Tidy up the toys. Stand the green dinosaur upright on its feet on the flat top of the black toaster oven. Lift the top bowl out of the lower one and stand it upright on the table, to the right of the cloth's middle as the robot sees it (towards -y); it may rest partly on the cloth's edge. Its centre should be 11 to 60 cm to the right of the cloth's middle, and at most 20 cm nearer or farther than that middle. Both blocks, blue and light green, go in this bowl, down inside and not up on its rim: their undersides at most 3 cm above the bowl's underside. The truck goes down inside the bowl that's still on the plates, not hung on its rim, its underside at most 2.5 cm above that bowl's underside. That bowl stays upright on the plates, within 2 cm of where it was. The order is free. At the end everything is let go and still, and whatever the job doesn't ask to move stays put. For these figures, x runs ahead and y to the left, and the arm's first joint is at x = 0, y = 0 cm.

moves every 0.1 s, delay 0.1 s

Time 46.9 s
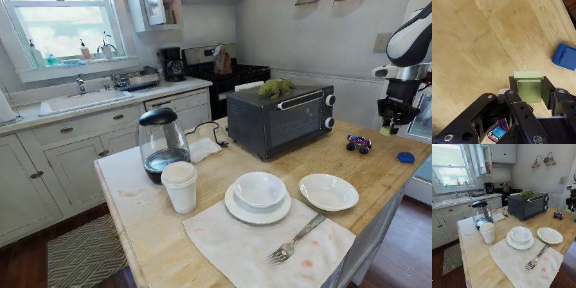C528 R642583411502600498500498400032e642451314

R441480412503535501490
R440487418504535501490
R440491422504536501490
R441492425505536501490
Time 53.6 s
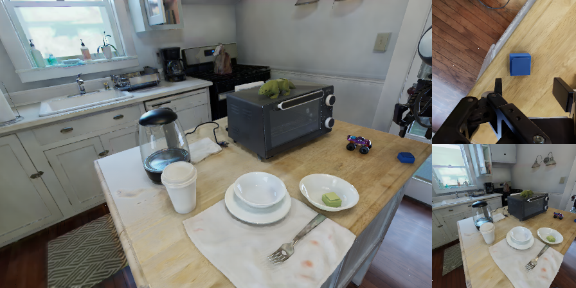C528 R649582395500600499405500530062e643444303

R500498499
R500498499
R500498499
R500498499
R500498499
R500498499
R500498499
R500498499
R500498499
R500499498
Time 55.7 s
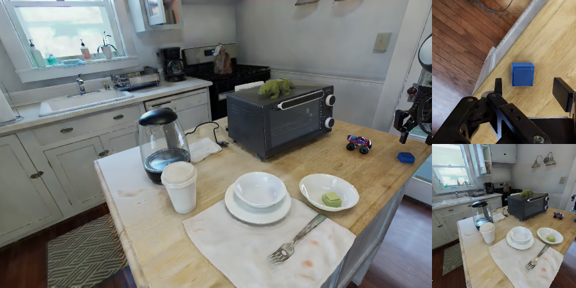C528 R648587393500600498404500528062e644445304

R499528507
R499525508
R500522508
R500520509
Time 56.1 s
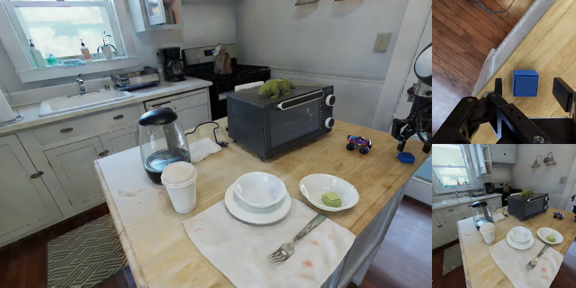C528 R648593392500600498403500526062e644447308

R500519509
R500518509
R500518509
R500517509
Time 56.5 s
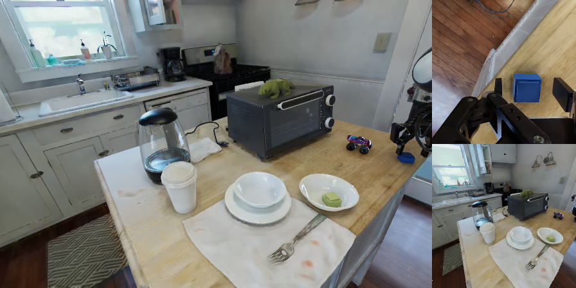C528 R648596392500600498403500526062e644448310

R500515509
R500512510
R500510510
R500508510
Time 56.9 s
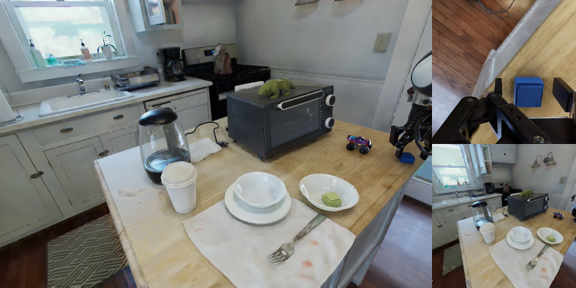C528 R648598392500600498403500526062e644449312

R500508510502499500460
R500508510502499500460
R500508509502499500460
R500506506501499500460
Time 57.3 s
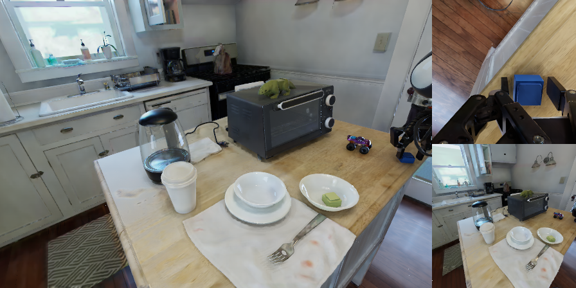C528 R648599393500600499403500526044e644450313

R500504504500500500461
R500502501500500500469
R500502500500500500469
R500502499500500500469
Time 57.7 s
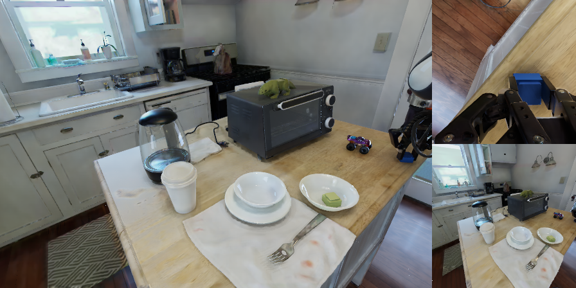C528 R648600394500600500403500525032e644451314

R500502499
R500502499
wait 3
R500502499
R500502499
R500502499
R500502499
R500502499
R500502499
R500502499
R496492497
R491482496500499500490
R471473488500495500490
R453465480500492500490
R436462469499489499490
R426463460499488499490
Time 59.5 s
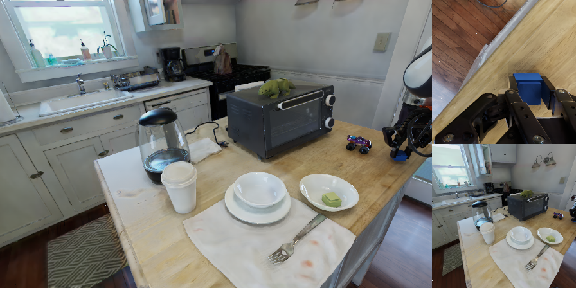C528 R640597394499600501402499520032e642449312

R423467455499490498490
R425472453499491498490
R429476453500492497490
R431479455500493497490
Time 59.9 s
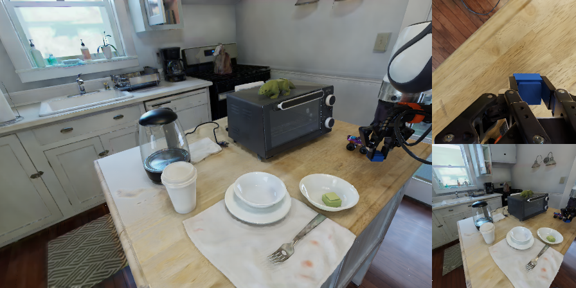C528 R614591385497600500400497507032e636445304

R432481457500493497490
R432483458500493497490
R433488460500491496490
R434492461501490496490
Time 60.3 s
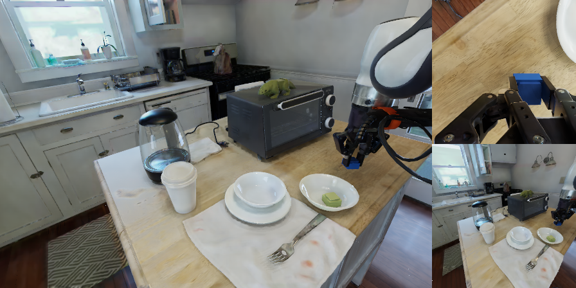C528 R589589374497600499400497497032e630443299

R442500467501491496490
R450508473501492497490
R466513483500494497490
R479516491500497497490
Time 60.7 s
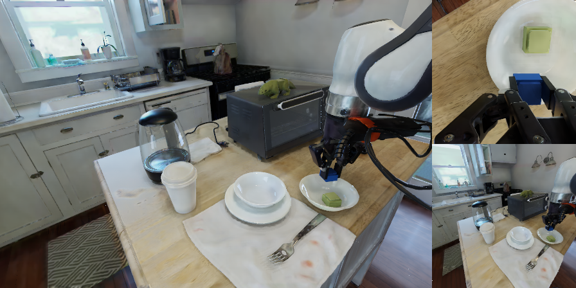C528 R569589363498600499401498486032e625444298

R491516498
R497515501
R500513502
R502512502502501498490
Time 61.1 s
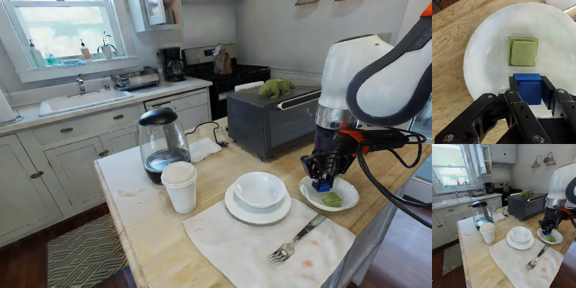C528 R565595360499600497401498483032e622447302

R503506503503501498490
R503502503503501498490
R502498503503501498490
R502497502502501498490
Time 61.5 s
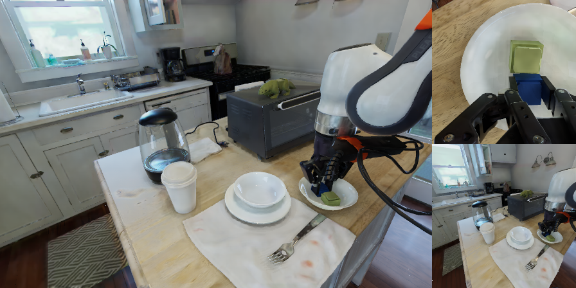C528 R565598360498600498402498483032e621448305

R503497502502501498518
R503497502502501498518
R503497502502501498518
R502497501502501499511
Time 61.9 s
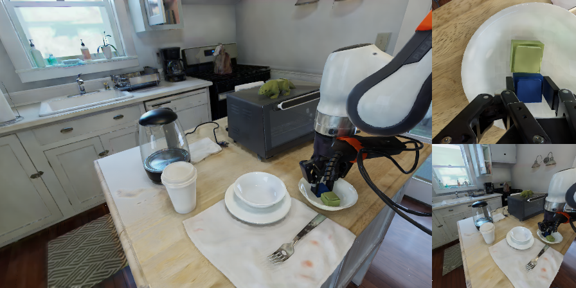C528 R565598361499600499401499483043e621448305

R501496500
R501496499
R502497499
R502497499
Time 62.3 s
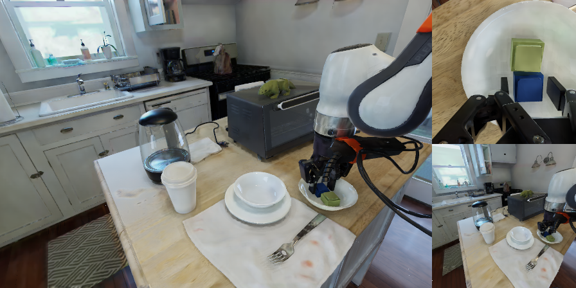C528 R565598361500600500401500484049e620448304

R502497499
R502497498
R502498498
R502499497
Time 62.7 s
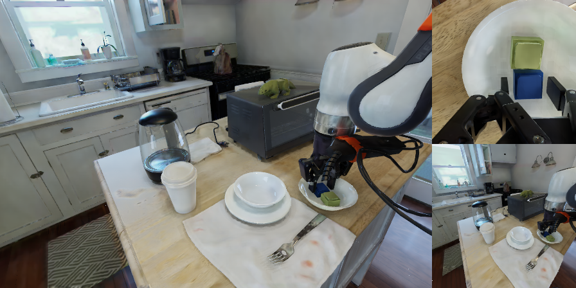C528 R565598361500600500401500484049e620448304

R502500498
hold
hold
hold
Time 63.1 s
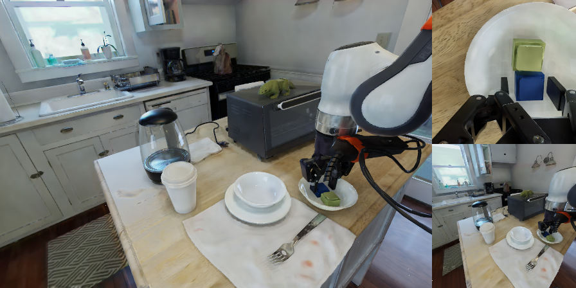C528 R566597361500600500401500484049e621447303

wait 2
R501490502
R503479504
R515469515499494500500
R527463524499489500500
R543465538498482500506
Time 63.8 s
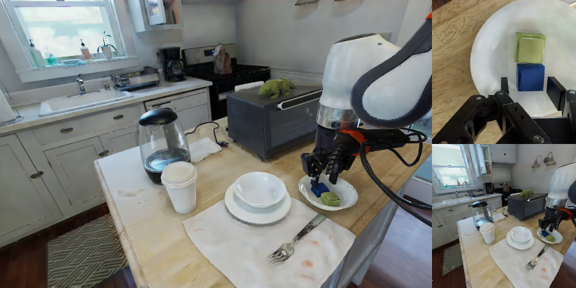C528 R568593363500600501402500481049e623446301

R552471548498478500506
R557478554498477500507
R557484556497479501500
R556488557497481501500
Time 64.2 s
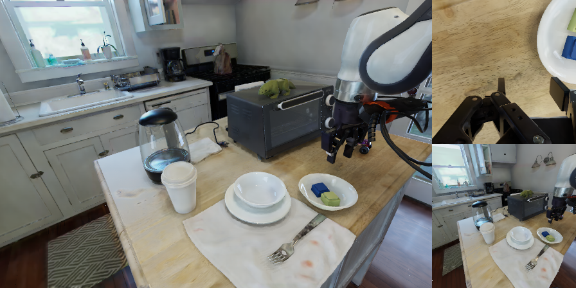C528 R584583377501600502407502463057e629443298

R555491558497482501500
R553493560497481501505
R552497561496480502505
R550499562496479502506
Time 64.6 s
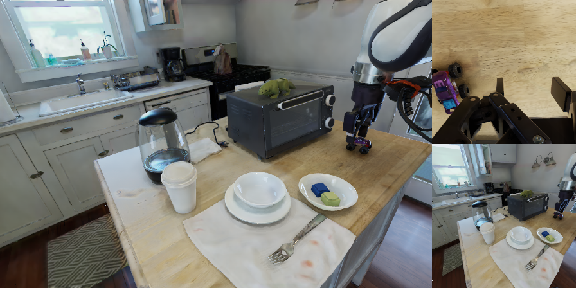C528 R604578394502600503415503447061e634444301

R549500562496479502500
R540503555496481502500
R532504548497484503500
R516507533497489503500
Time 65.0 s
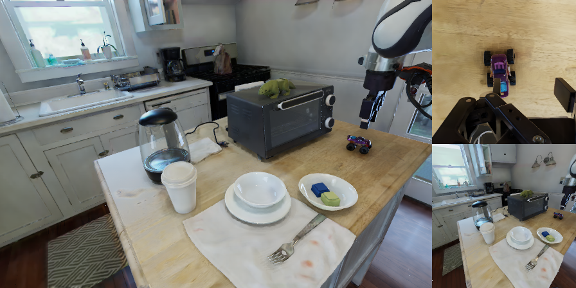C528 R621574410503600502427504432065e638447308

R504508520497493503500
R496509511497496503500
R494508507497497503500
R494507505497498503500
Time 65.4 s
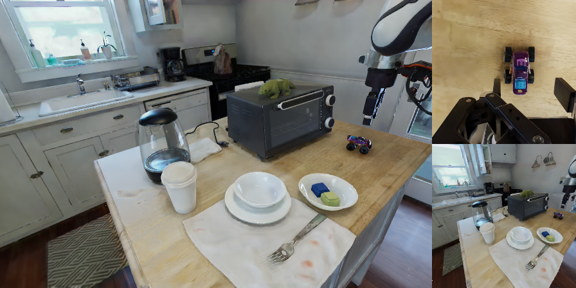C528 R625575415502600502431503428065e640450312

R494507505498498503500
R495506505498498502500
R496505504
R498503502
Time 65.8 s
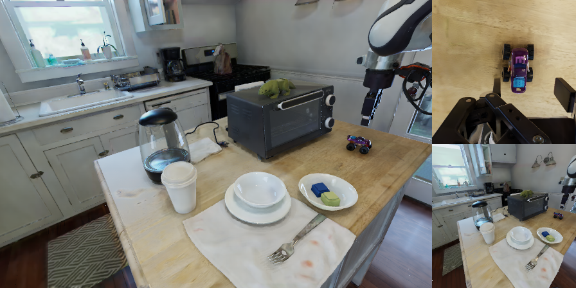C528 R624576416501600500432501426065e640450314

hold
hold
R502498499
R501498499
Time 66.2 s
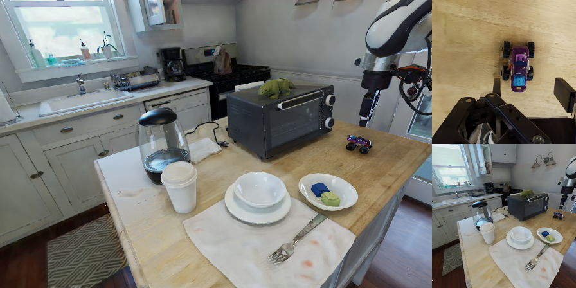C528 R623577417500600499433500426065e640451315

R501499498
R500499498
R500499498
R501499498
R501499498
R501499498
R501499498
R501499498
R501499498
R501499498
R501499498
R501499498
hold
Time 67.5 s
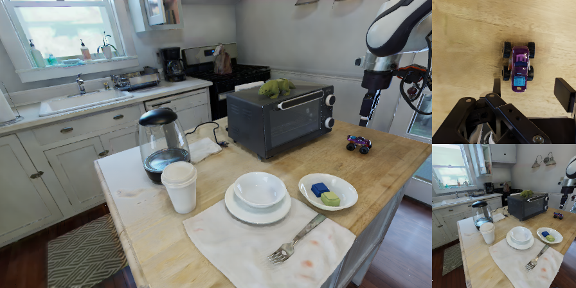C528 R623577417500600499433500426065e640451315

hold
hold
hold
hold
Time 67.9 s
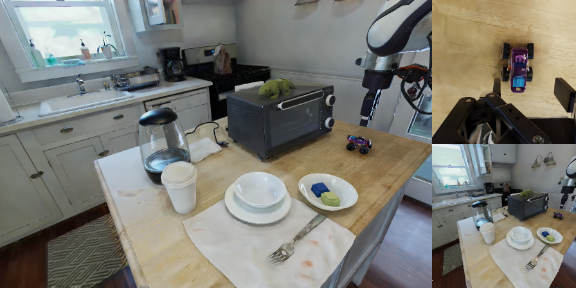C528 R624576416500600499433500426065e640451315

hold
R500513501
R501524501
R501524502
R501529505
R501530507
R501530508
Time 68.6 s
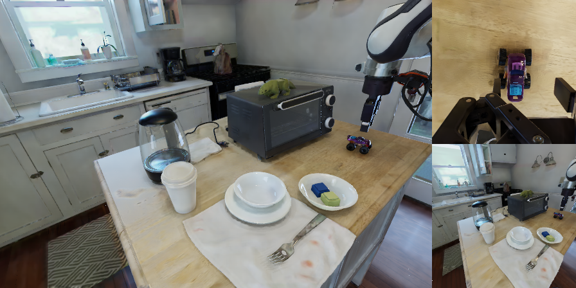C528 R624581414500600498433498426065e640452316

R501526509
R502523509
R502520509
R502518509
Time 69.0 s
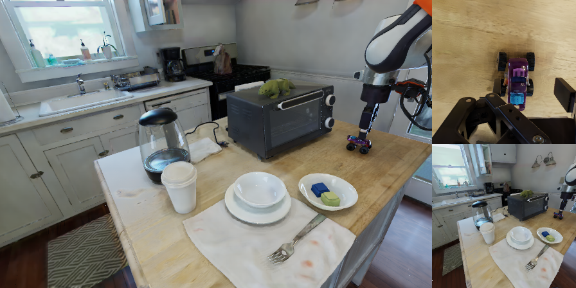C528 R623587414499600498433498426065e640454319

R501518509
R501518509
R501518509
R501517509
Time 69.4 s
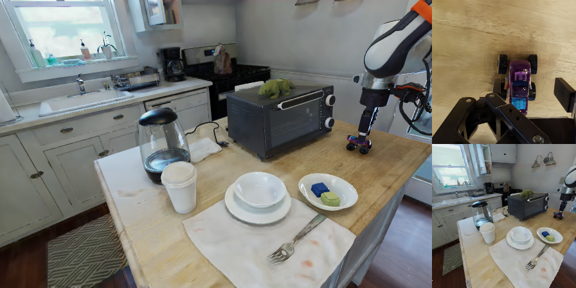C528 R624590414499600498433498426065e640455320

R501514509
R501511509
R501509509
R501508509
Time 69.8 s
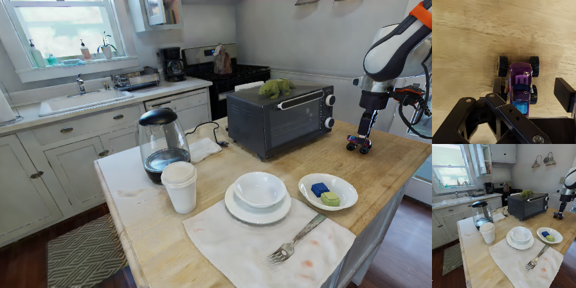C528 R624592414499600498433498426065e640456321

R500507508502501499460
R499505507501501499460
R499503505500501500460
R499501504500501500460
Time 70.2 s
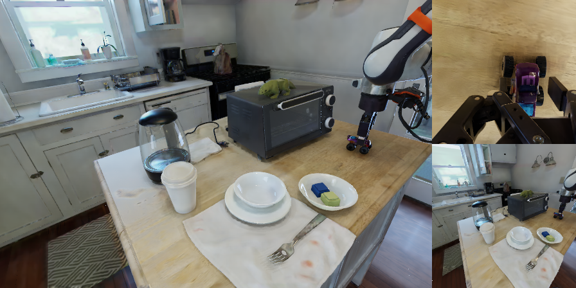C528 R624594415500600500433500426047e640457322

R499499502500501500460
R500499500500501500467
R500500497499500500475
R500500497499500500475
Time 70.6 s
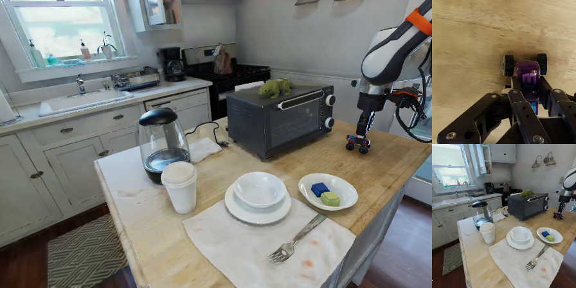C528 R624594417500600500432500427025e640458323

R500500498499500500475
R500500498
R500500498
R500500498
R500500498
R500500498
R500500498
hold
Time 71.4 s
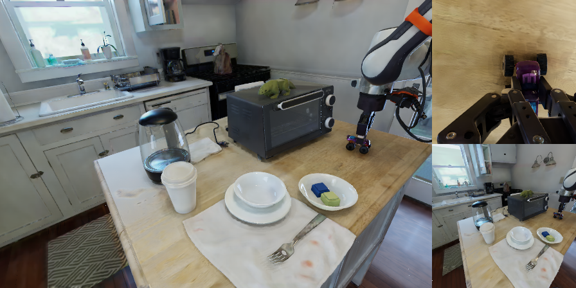C528 R624594416500600500432500427025e640458323

hold
hold
R495490496
R490480494
R470473483
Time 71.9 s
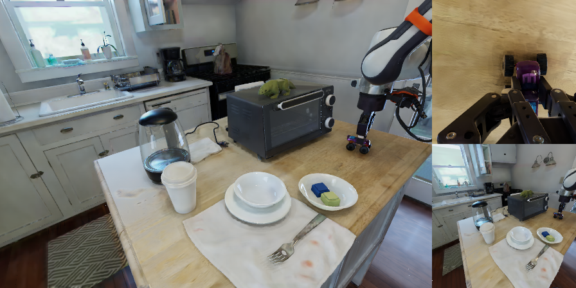C528 R624594416500600499432499426025e639458323

R452466474
R435466464
R428467455
R427472451
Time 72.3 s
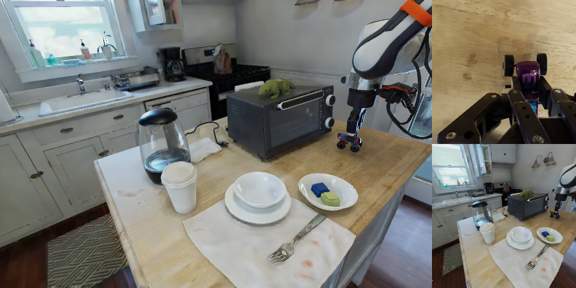C528 R609588411500600498433499426025e635454319

R429475450
R431478451
R432480453
R433481454
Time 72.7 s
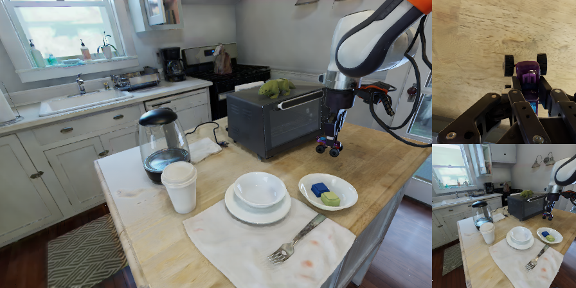C528 R585583397500600498433499426025e628450311

R433482455
R433483456
R432484458
R432487459
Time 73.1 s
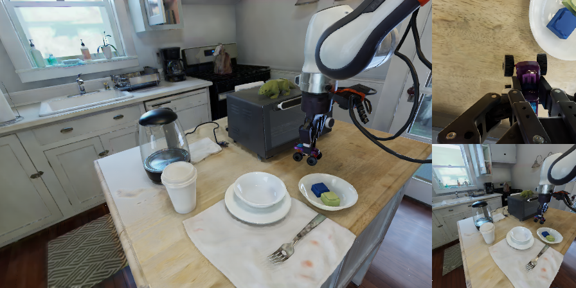C528 R561580383500600497432498426025e622449307

R431489462
R430495465
R429502467
R438511474
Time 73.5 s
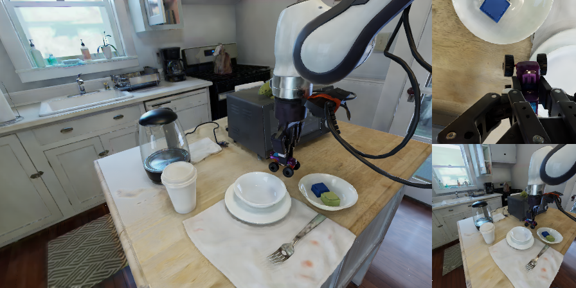C528 R540578368500600499432499426025e616449304

R447518480
R465518491
R477516499
R487512505
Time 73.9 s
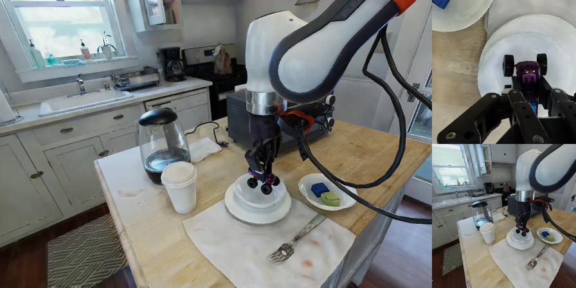C528 R526583359501600498433499426025e609453305

R491509507
R493508507503500502490
R494508507503500502490
R494509506503500502490
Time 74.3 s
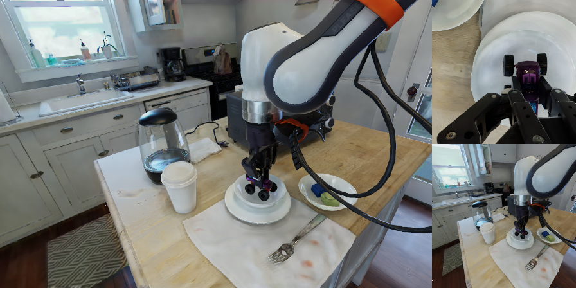C528 R525587359502600497432500426025e607455308

R495510506503500502490
R494506506503500502490
R494503506502500503490
R494499506502500503490
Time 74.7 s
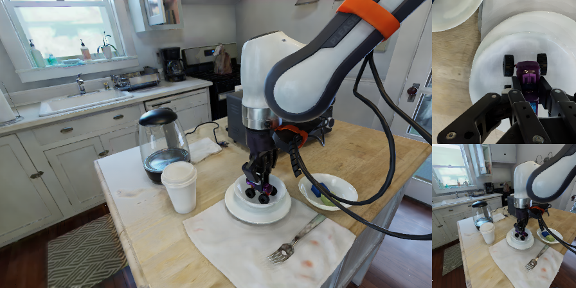C528 R525590359503600498432500426025e606457309

R494497506502500503490
R494497506502500503518
R495497506502500503518
R496497505502500502518
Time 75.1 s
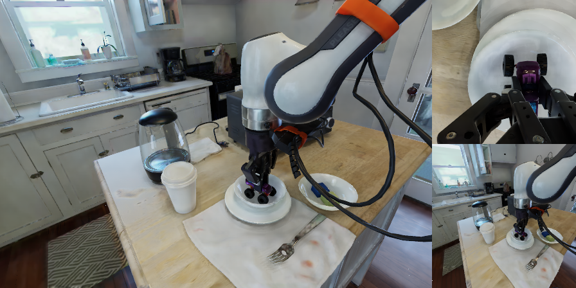C528 R524590359501600498432500426028e606457309

R498498504502500501511
R500499502
hold
hold
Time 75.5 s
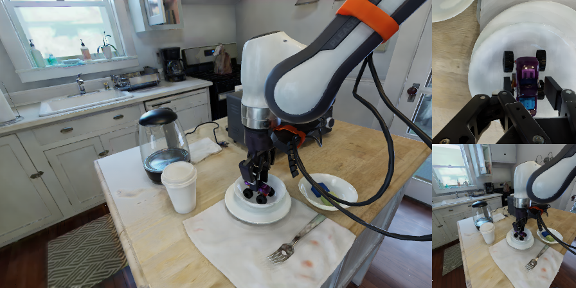C528 R523590360500600500432500426043e606457309

hold
hold
hold
hold
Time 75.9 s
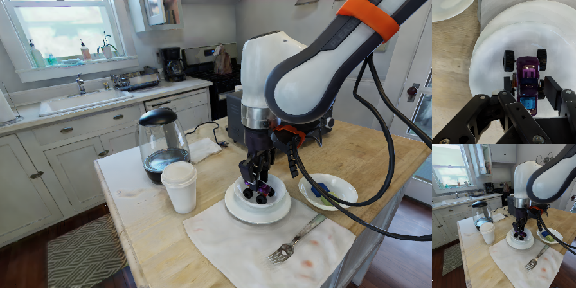C528 R523590360500600500432500426043e606457308

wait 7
R502488500
R502477499
R507461495500500500513
R513450489499500499513
R522438480498500499531
R529431473497499499522
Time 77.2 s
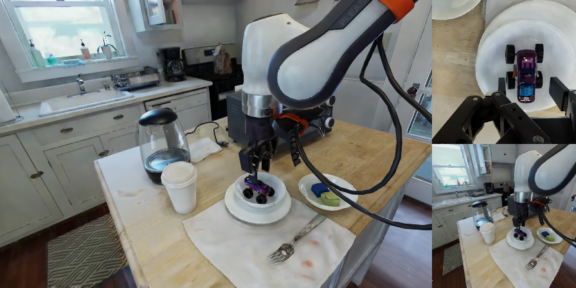C528 R524581361500600502432502427056e609453304

R531436472497499499532
R531445474497498500524
R523465480497498500514
R515483486497498500505
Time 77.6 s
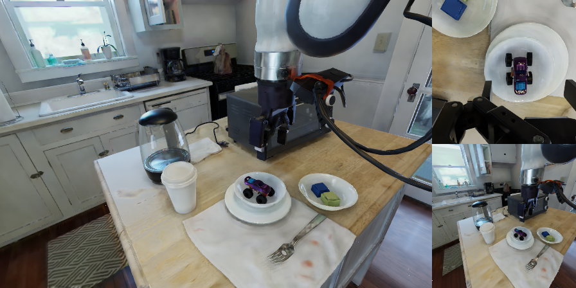C528 R530563355500600503431502428086e617444293

R508496490496498500500
R504502493496497500500
R501502495496497500500
R500500496496498500500
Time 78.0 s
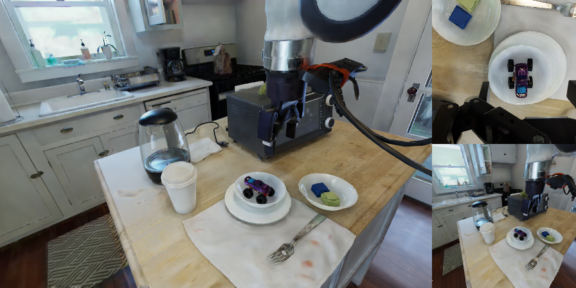C528 R533560353501600503431503428088e620442289

R499499497497498500500
R498499498
R497499499
R497498500
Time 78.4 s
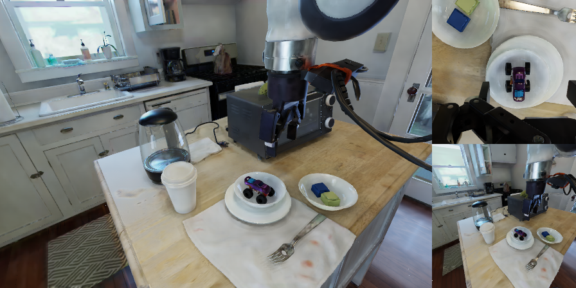C528 R534560352500600501432501426088e621442289

R498499501
R498499502
R499501502
R499501501
